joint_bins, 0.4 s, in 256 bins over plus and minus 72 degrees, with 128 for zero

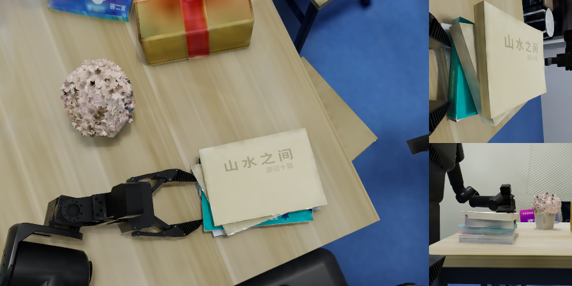R joints 15 -64 5 -84 -67 62 91, 234 -321 79, 8 100 0, 0 0 -100, 94. L joints -5 41 -27 -105 7 4 -74, 292 62 18, -22 -84 -50, -97 25 0, 67. Camera 216 58 901, 18 -7 -98, -38 -93 0

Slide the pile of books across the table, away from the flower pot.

128 127 129 128 127 127 128 255 127 120 119 120 120 141 135 179
